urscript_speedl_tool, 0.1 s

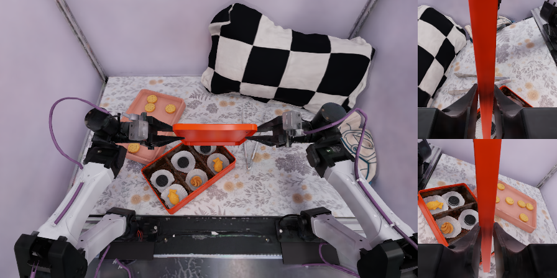R 105 543 333, -100 0 0, 1 -38 92, 16. L -91 537 332, 100 -1 -1, 0 38 -92, 15. Camera 857, -2 86 51, 100 2 0

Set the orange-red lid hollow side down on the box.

speedl(in_tool([0.004, 0.004, -0.004, 0.00, -0.01, -1.46]), a=5) # right
rq_move(255) # right
speedl(in_tool([0.000, 0.000, 0.000, -0.02, 0.01, 1.46]), a=5) # left
rq_move(255) # left
